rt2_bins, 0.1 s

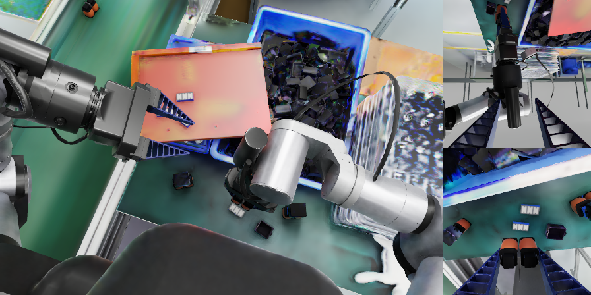R 266 -28 113, -4 11 -99, -20 -97 -10, 55. L 293 101 364, 14 -81 -57, 98 17 0, 53. Camera 143 -10 835, 30 10 -95, 30 -95 0

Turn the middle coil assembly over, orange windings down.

0 126 129 121 121 123 124 150 128 128 128 128 128 128 124
